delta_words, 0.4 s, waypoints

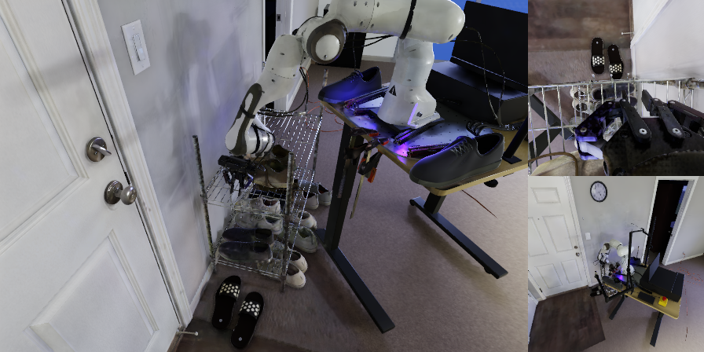R -120 856 966, -16 96 -22, -94 -8 32, 32. Camera 570, 0 62 78, 100 0 0

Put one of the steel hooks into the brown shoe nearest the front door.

R left 26 down 34 near 43 ccw 1 tipright 1 close 1
